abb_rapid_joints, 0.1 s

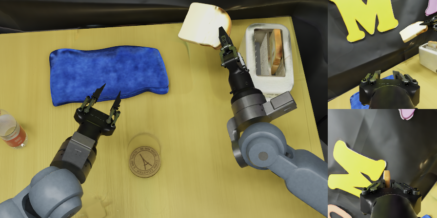R joints -24 42 -17 118 108 30 37, 633 -144 354, 99 16 -6, 2 -45 -89, 12. L joints 33 -31 7 -134 -65 41 -33, 523 123 297, 86 -32 -38, -44 -86 -26, 37. Camera 116 29 1195, 37 -3 -93, -7 -100 0
T_ROB_R: MoveAbsJ [-23.8,41.6,-17.2,118.1,108.2,30.2,37.4], vmax, fine, tool0;
T_ROB_R: g_MoveTo 11.8;
T_ROB_L: MoveAbsJ [32.7,-30.6,6.7,-133.6,-65.0,41.1,-32.8], vmax, fine, tool0;
T_ROB_L: g_MoveTo 36.9;

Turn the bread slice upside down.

T_ROB_R: MoveAbsJ [-26.5,44.0,-15.0,118.1,107.0,30.7,36.2], vmax, fine, tool0;
T_ROB_R: g_MoveTo 9.0;
T_ROB_L: MoveAbsJ [27.7,-39.1,21.9,-131.3,-40.8,40.7,-33.8], vmax, fine, tool0;
T_ROB_L: g_MoveTo 36.2;
